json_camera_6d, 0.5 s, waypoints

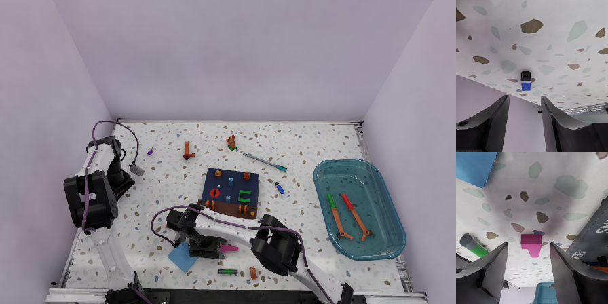R -24 330 958, 17 57 80, 10 -82 56, 50. L -436 180 1029, -14 73 67, 82 47 -34, 39. Camera 996, -1 -56 -83
{"right": {"position": [-0.024, 0.330, 0.958], "rotation": [-0.979, 0.016, 0.201, 0.103, -0.820, 0.564], "gripper": 0.050}, "left": {"position": [-0.436, 0.180, 1.029], "rotation": [0.560, -0.499, 0.662, 0.816, 0.469, -0.337], "gripper": 0.039}}

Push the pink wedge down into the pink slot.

{"right": {"position": [-0.026, 0.330, 0.965], "rotation": [-0.980, -0.005, 0.201, 0.118, -0.822, 0.557], "gripper": 0.049}, "left": {"position": [-0.436, 0.180, 1.029], "rotation": [0.560, -0.499, 0.662, 0.817, 0.469, -0.337], "gripper": 0.040}}
